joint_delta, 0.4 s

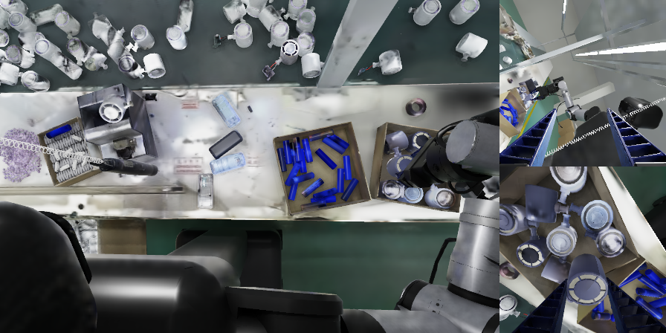R joints 5 -56 -20 -91 -59 91 27, 225 -530 124, -2 -3 -100, -77 63 -1, 53. L joints -30 57 -2 -59 159 100 107, 376 251 473, 10 -96 25, -33 21 92, 70. Camera 154 -198 855, 10 6 -99, 0 -100 -6

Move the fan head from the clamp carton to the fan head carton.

R492485538518489473505459 L500500500500500500500501
